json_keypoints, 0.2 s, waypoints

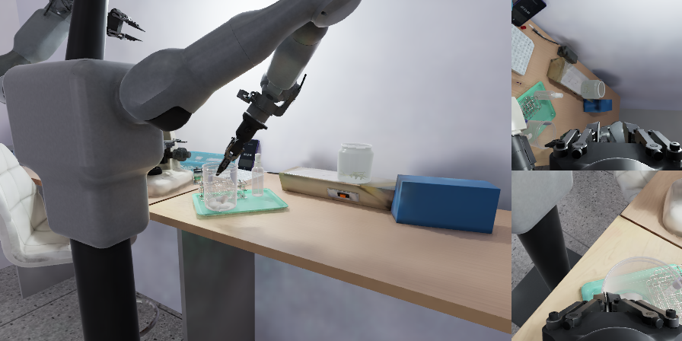R 281 -139 123, -27 50 -83, 84 54 5, 4. L 369 231 541, 32 -86 -41, 8 -40 91, 32. Camera -453 -680 336, 85 48 -22, 49 -87 0
{"right": {"points": [313.0, -199.0, 221.8, 270.7, -146.0, 122.1, 291.2, -133.0, 123.3]}, "left": {"points": [330.4, 333.5, 589.7, 371.2, 220.3, 564.7, 366.8, 241.3, 517.1]}}

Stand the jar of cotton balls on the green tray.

{"right": {"points": [311.7, -198.4, 216.8, 260.8, -150.9, 116.6, 297.5, -127.2, 118.8]}, "left": {"points": [330.3, 333.6, 589.7, 371.2, 220.6, 564.7, 366.8, 241.4, 517.3]}}
